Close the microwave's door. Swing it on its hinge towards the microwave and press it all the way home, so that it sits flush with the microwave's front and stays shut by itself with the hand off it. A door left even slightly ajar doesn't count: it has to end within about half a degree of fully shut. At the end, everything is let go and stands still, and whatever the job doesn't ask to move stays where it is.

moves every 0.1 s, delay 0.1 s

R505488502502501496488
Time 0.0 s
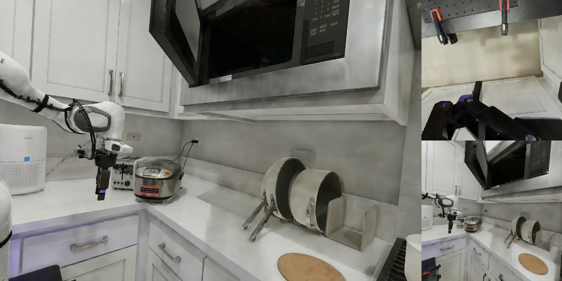C503 R405570431495599489445506584087e342480340

R510476504504501491488
R518457505506502484477
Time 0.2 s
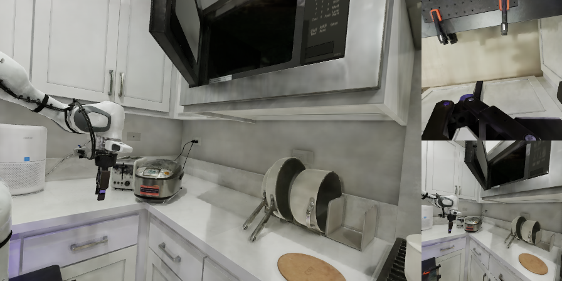C503 R405570431496599490445506584080e342480340

R524442506509503478487
R526431506510505474475
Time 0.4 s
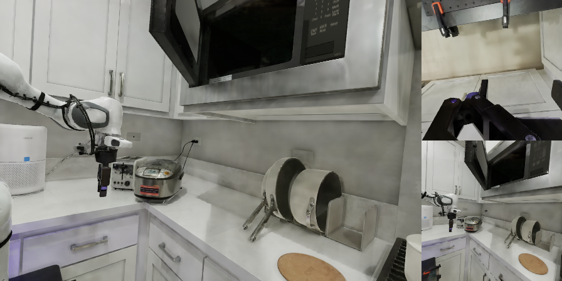C503 R408565432502600493446507584069e340482337

R526427504511505473486
R527425500511506472475
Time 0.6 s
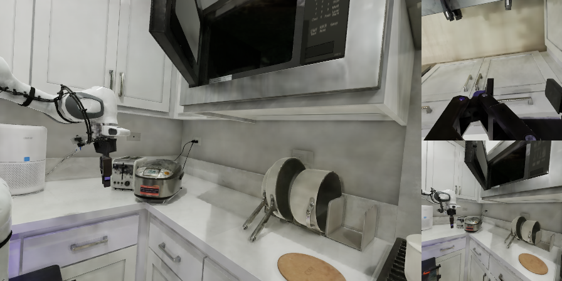C503 R411555434513599498448509585058e336485334

R527425498511506472484
R527426496510506472475
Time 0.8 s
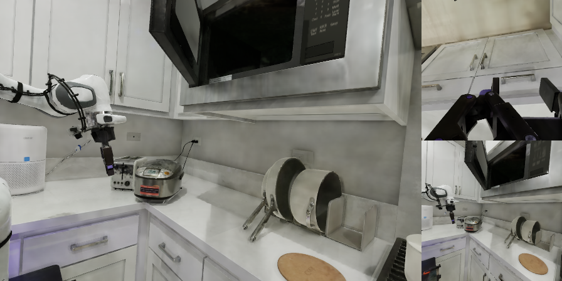C503 R414545434526596503451510586046e331490331

R526426495510506472482
R525425493510506472478
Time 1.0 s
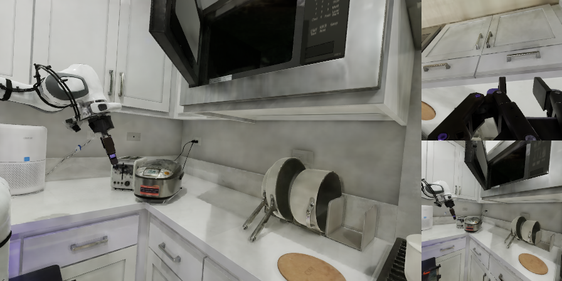C503 R418534434539592508454512588030e327494329

R524424492510506472487
R524424490510506473476
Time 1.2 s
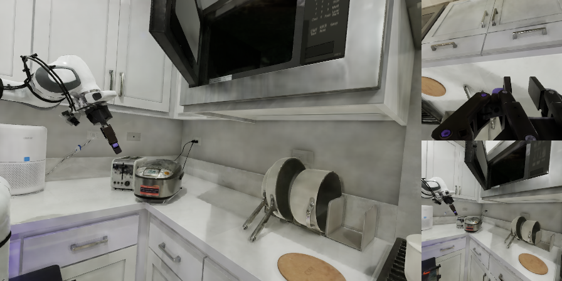C503 R421524433551585512457513590019e323498327

R523424488510506473486
R523423486510506473488
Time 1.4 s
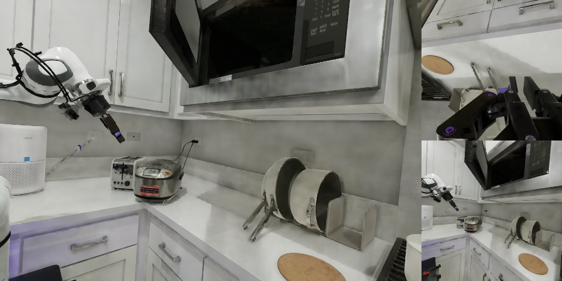C503 R424513432561577516461513591008e319501327

R523423484510507473500
R523423482510507473500
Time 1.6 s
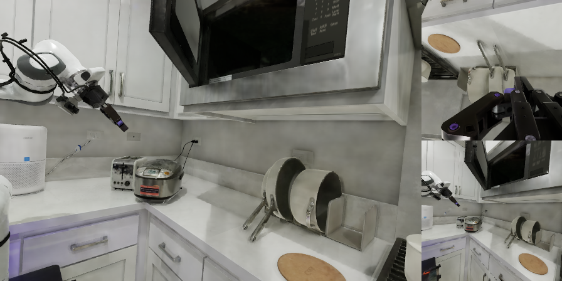C503 R427502430571568518464513592000e316505327

R524422481510507473500
R525422478511506473500
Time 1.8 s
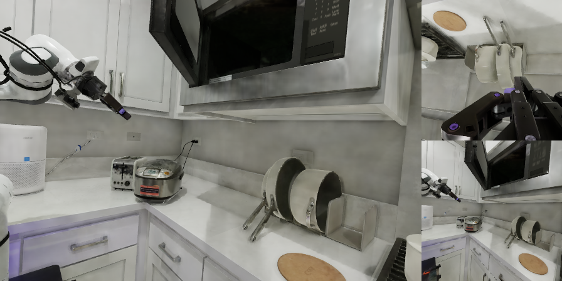C503 R430491428580557520468512594000e313508328

R527422475511506473500
R529423471511506474500
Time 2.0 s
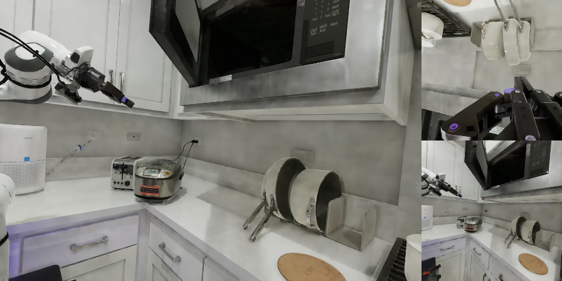C503 R433480426587544521471511595000e310510331

R531425469510506475500
R534429467509506476500
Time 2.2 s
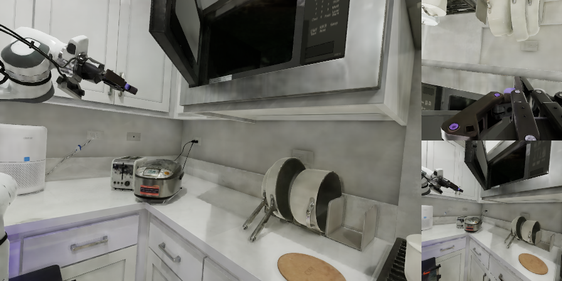C503 R437469422592531522475509596000e307511333

R537432466509505477500
R539441468508505480500
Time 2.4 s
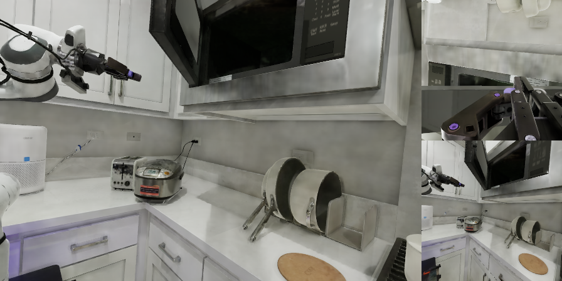C503 R441459417596519521478507597000e306511337

R541450470507504482500
R542461475506504485500
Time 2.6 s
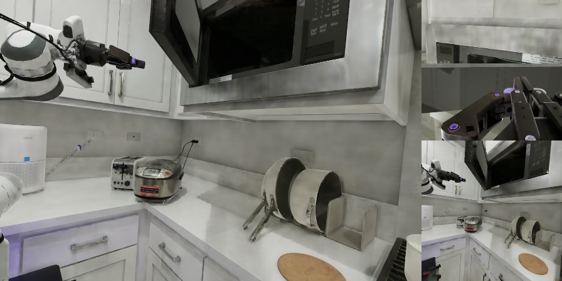C503 R446450412598508520480505598000e304510342

R541469478505503488500
R539477481504503490500
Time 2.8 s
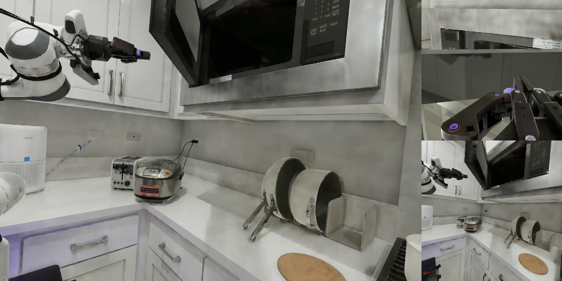C503 R451445408598500518482503598000e305507347

R536481483503502491500
R532484486503502493500
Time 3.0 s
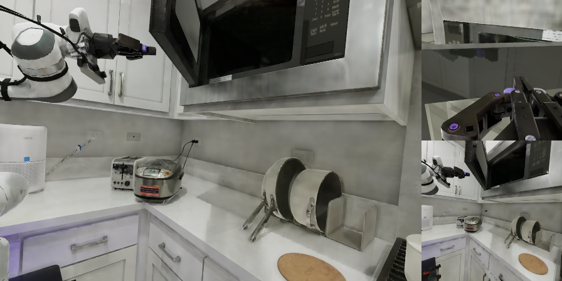C503 R456442406598495517483502598000e306504351

R530487487502502493500
R528489488502501494500
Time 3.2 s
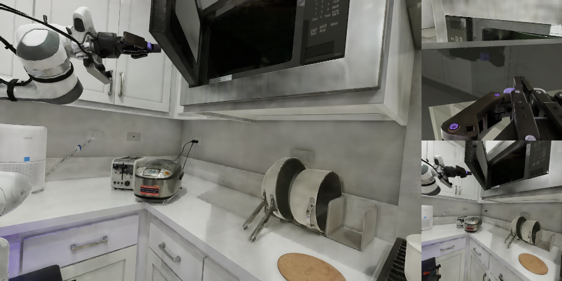C503 R460441404598492517483501599000e307501355

R528490488502501494500
R529492490502500496500
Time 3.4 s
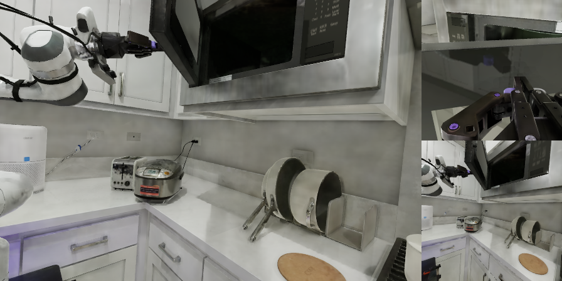C503 R463441402598489516484501599000e309499359

R530493493501500497500
R536492495500499498500
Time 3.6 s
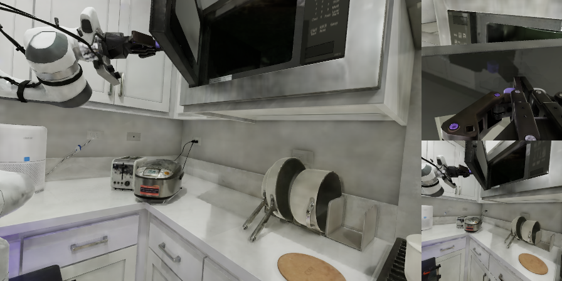C503 R467441401598488516484500599000e310497361

R541491497500498498500
R549490498500497498500
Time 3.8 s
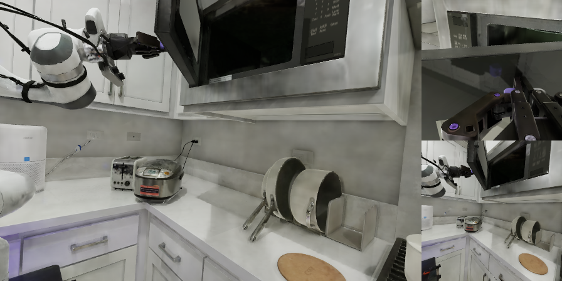C503 R470441400598487517483500599000e313494363

R555490500500496498500
R553490500499496498500
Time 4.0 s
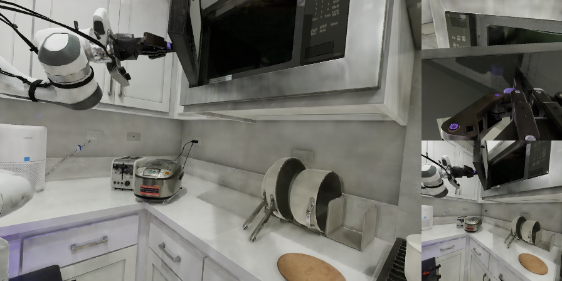C503 R476441400598487518482499598000e317490364

R555489503499496498500
R556489505499496498500
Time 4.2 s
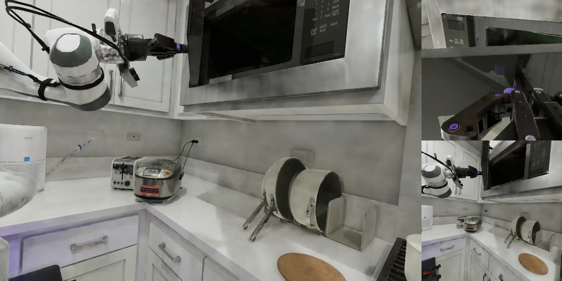C503 R482442401597487520480498598000e323485365

R554488506498496498500
R555488509498496497500
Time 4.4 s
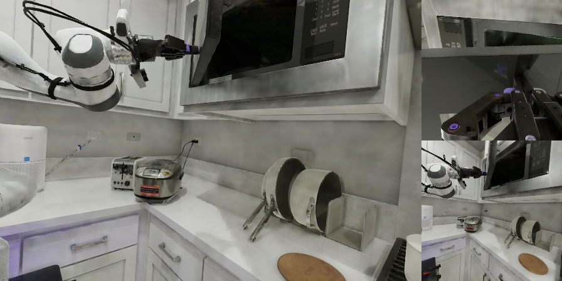C503 R489442401597488522478498597000e330481366

R556488512498496497500
R554488512498496497500
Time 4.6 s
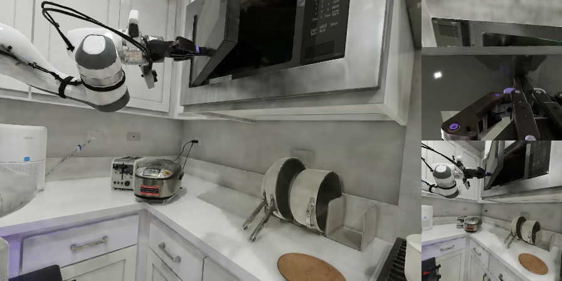C503 R496442403596488524476498597000e336478366

R554488516498496497500
R554488519499496497500
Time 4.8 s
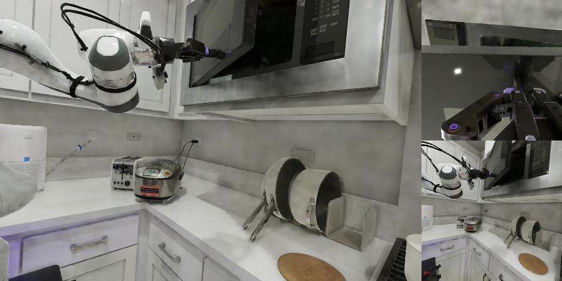C503 R502442404596488526474498596000e343475366

R550487519499496497500
R547487520499496496500
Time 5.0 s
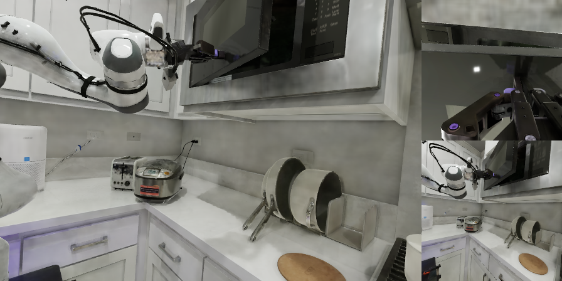C503 R509442407595489528472498596000e350473367

R543487519499496496500
R536487516499497496500
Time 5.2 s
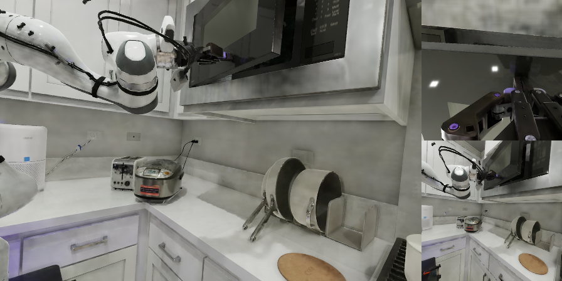C503 R515442410595489530470499595000e357472367

R531487514499498496500
R527487512500498496500
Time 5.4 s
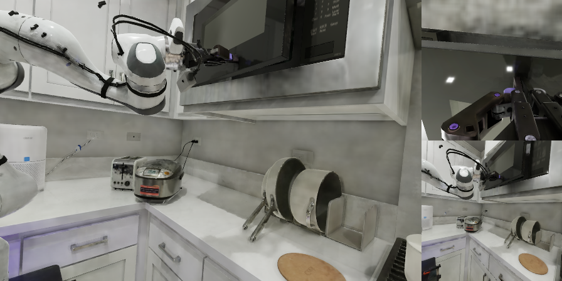C503 R519442412594489531469499595000e362471367

R523487511500498496500
R519488508500499497500
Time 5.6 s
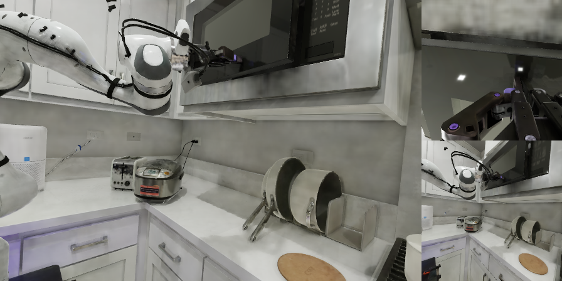C503 R522442414594489532468499595000e365471368

R516489506499499497500
R514489505499499497500
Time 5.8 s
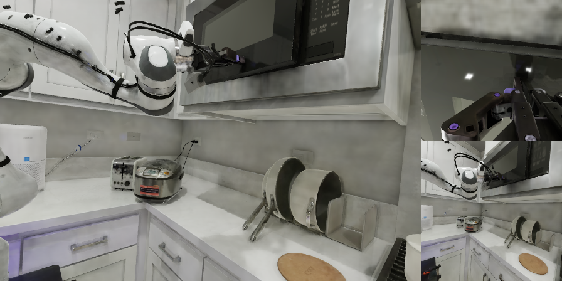C503 R524442416594488533467498594000e368471368

R514489505499499497500
R514490507499499497500
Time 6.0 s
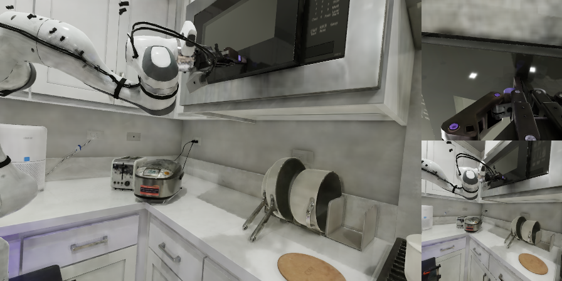C503 R525441416594488533467498594000e369471368

R515491509499499497500
R515491509499499497500
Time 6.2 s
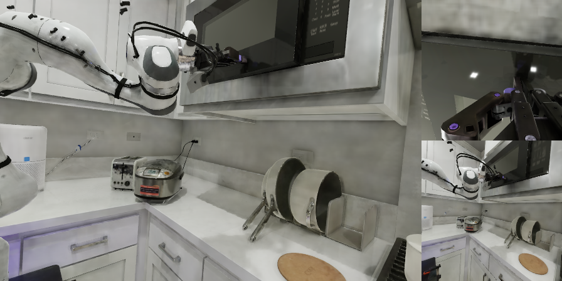C503 R526441416594488533467498594000e369471368

R514492509499499497500
R514492508499499497500
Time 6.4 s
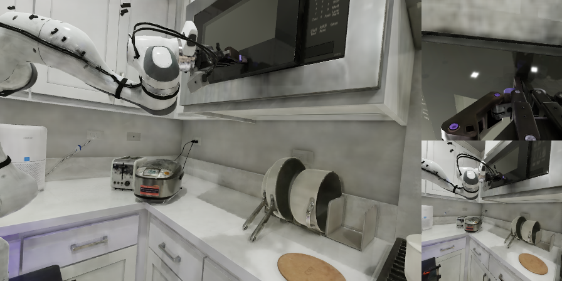C503 R526441416594488533467499594000e369471368

R513492508500499497500
R513492508
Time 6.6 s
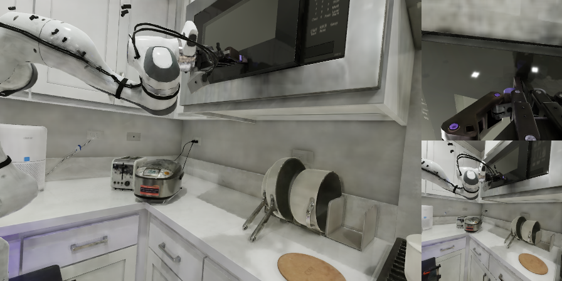C503 R526441416594488533467499594000e370471368

R513492508
R513492508499498498500
